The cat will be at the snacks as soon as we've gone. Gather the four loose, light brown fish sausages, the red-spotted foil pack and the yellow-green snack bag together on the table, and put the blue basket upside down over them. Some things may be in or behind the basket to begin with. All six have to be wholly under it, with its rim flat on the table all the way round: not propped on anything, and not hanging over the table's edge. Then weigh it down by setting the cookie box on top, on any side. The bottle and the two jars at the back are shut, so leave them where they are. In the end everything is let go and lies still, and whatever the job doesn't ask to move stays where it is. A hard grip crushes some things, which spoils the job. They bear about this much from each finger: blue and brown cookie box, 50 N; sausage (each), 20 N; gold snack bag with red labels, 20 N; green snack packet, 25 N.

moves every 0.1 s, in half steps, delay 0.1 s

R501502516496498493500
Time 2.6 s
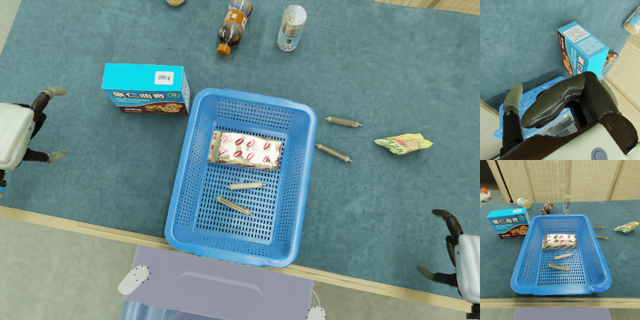C577 R596662246444575536518469593101e610581172 L421653300560572534514449585106e377585226

R504506530493496485500
R506506548490494480500
R507508558487492476500
R505508566487492474493
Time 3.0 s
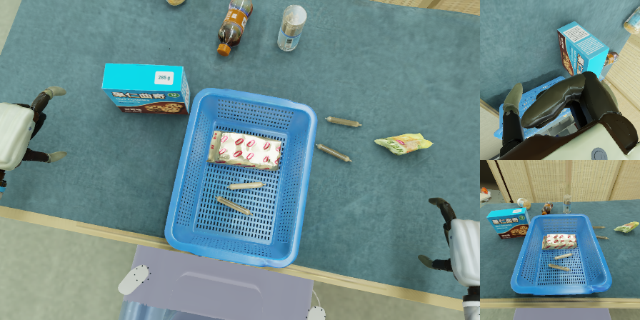C577 R597664252453583529510473596101e610579178 L421653300560572534514449585106e377585226

R505510566484492473493
R506510568484492473495
R508508568486492470500
R505510564486492472500
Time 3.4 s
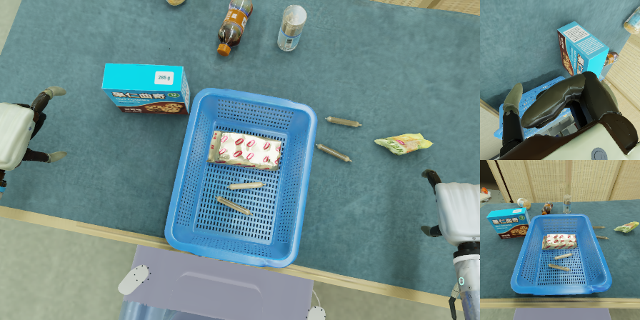C577 R599666266472594516499482598095e610576190 L421653300560572534514449585106e377585226

R501512557487492478500
R502508540491496485500
R502510530491496487495
R501514526491496485495
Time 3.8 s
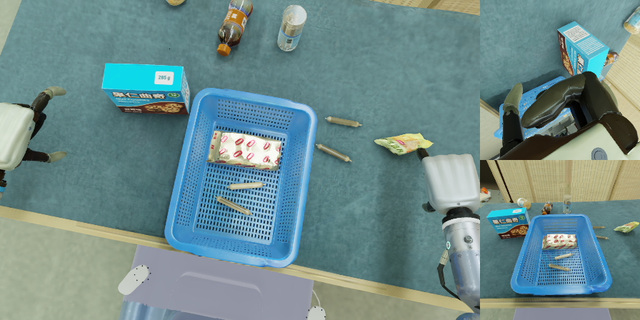C577 R599667277486599508492491599093e607575200 L421653300560572534514449585106e377585226

R500514522493496487500
R501514516494498491500
R502508508497498495500
R499508504497498496500
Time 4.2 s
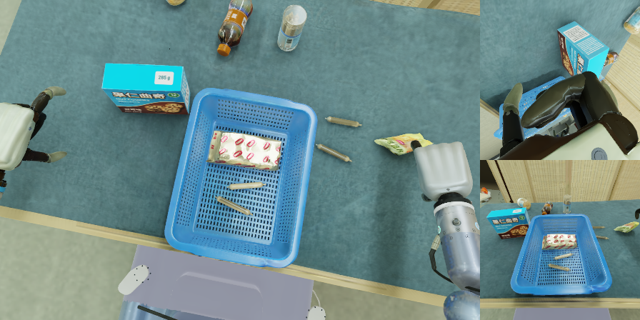C577 R600670281495600503489496599089e605576206 L421653300560572534514449585106e377585226

R500512502497498495500
R498514502497498495500
R500514502497500495500
R501512504497500495500
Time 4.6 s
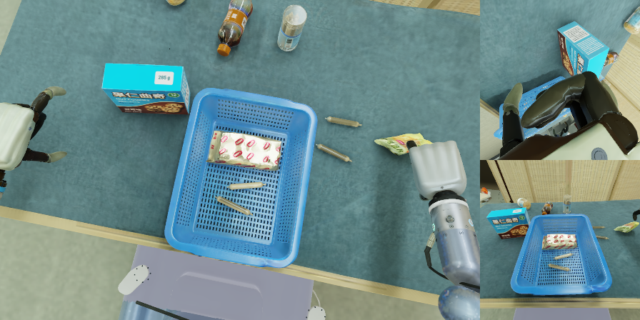C577 R600672281498600501487499599089e604577208 L421653300560572534514449585106e377585226

R500508502
hold
hold
hold
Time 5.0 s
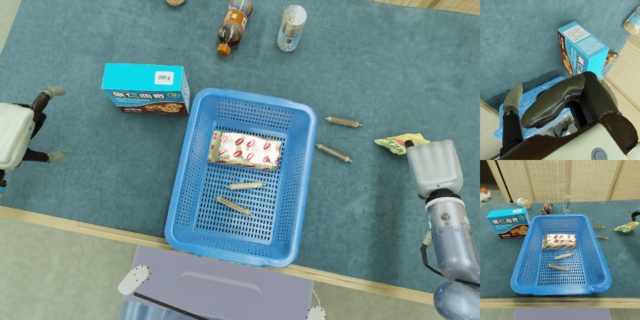C577 R600673282500600500487500599089e603578209 L421653300560572534514449585106e377585226

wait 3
R504506522
R509512543
R510518559
R509524564
R505524556
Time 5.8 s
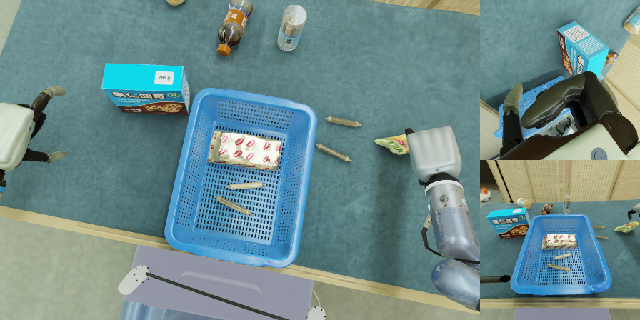C577 R602676291500600500488500599089e601581213 L421653300560572534514449585106e377585226

R504536550
R506548548
R502538532
R497534515
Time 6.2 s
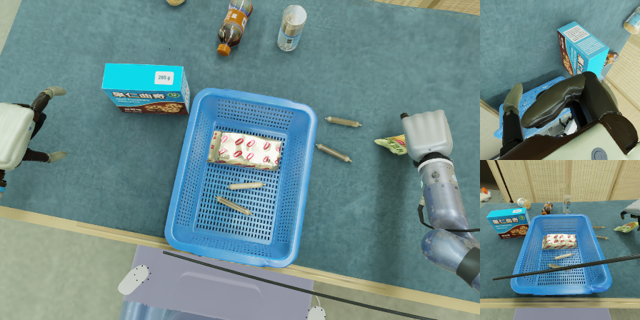C577 R604684301500600500488500599089e597590218 L421653300560572534514449585106e377585226

R498538509
R496528501500498500492
R500510498500500500492
R502500500500500500484
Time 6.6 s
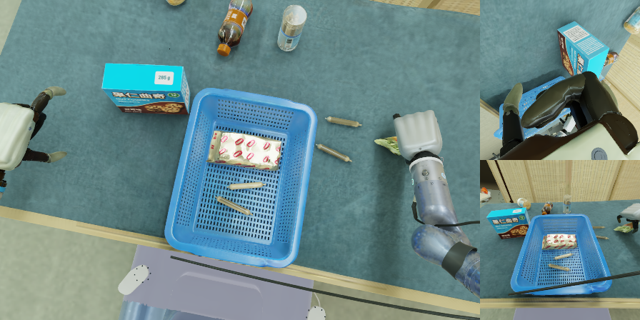C577 R604690303500600500487500599083e594596219 L421653300560572534514449585106e377585226

R502500500500500500484
R502500500500500500484
R502500500500500500484
R500500500500500500484
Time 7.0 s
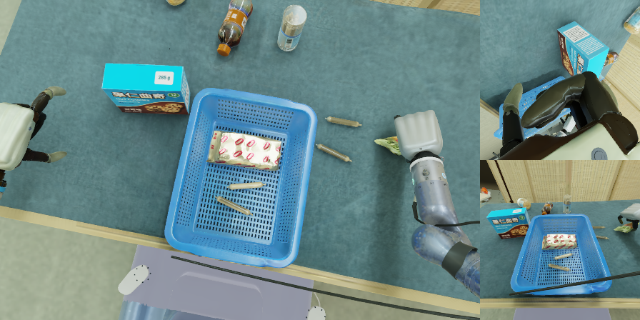C577 R604690303500600500487500599054e594596219 L421653300560572534514449585106e377585226

R500500500500500500484
R500500500500500500488
hold
hold
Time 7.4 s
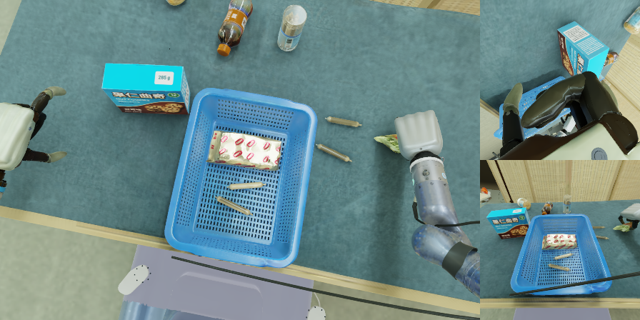C577 R604690303500600500487500599033e594596219 L421653300560572534514449585106e377585226

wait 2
R500500500500500500492
R500500500500500500492
R500500500500500500492
hold
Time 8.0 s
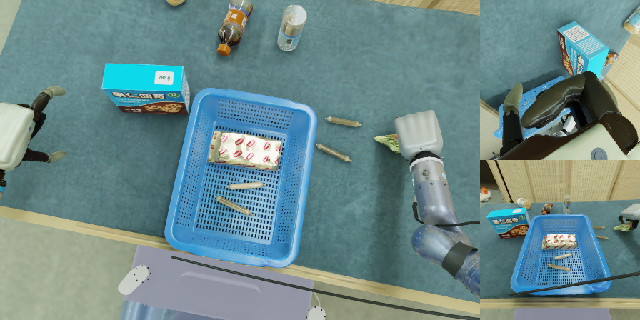C577 R604690303500600500487500599032e594595219 L421653300560572534514449585106e377585226

hold
R500486500
R500472500
R501446504
R501428504
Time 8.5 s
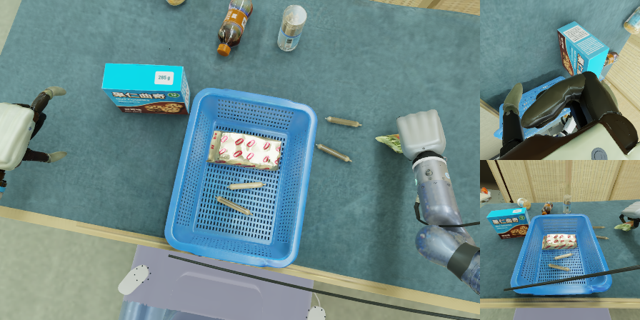C577 R604686302500600499487501599032e596592218 L421653300560572534514449585106e377585226

R503450504
R503484504
hold
hold
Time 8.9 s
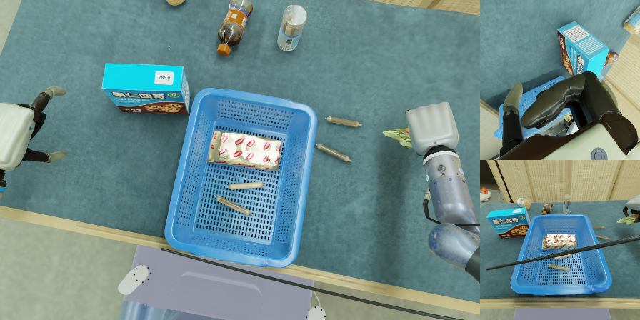C577 R604678302500600500487500599032e597585219 L421653300560572534514449585106e377585226

hold
R492492502500506500490
R486482503500512500490
R460488506500518502490
R442498507500522502490
R452506504500514502490
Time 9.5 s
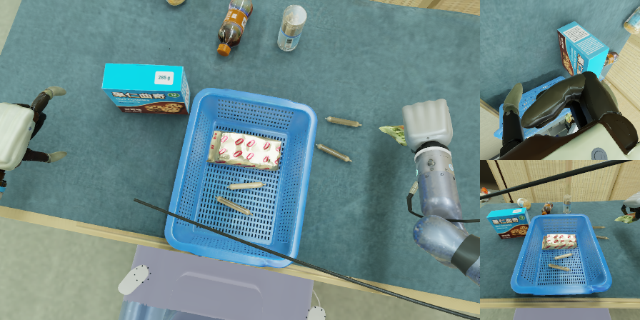C577 R599676303501600500496500600032e594583223 L421653300560572534514449585106e377585226

R456508505500514502490
R446508507500518500490
R431512510500516502490
R438518508502518502490
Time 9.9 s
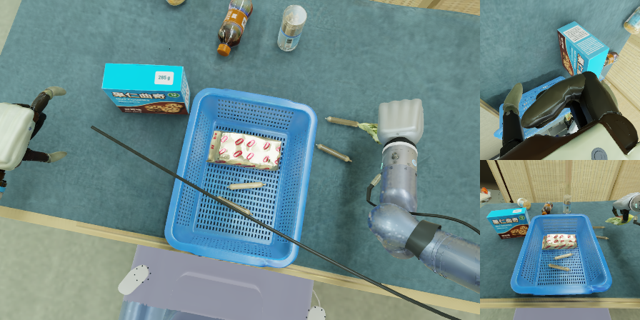C577 R587678304500600499507501600032e584587231 L421653300560572534514449585106e377585226

R440528508502522500490
R454522505500514500490
R476526501500510500490
R494534501500510500490
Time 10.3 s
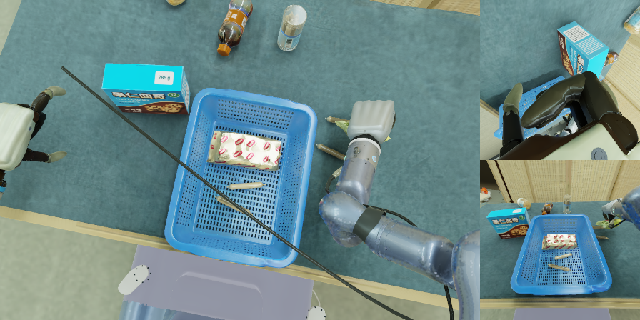C577 R577683306500600500518500598032e573595236 L421653300560572534514449585106e377585226

R490534500
R494520501
R500508500
R500504500
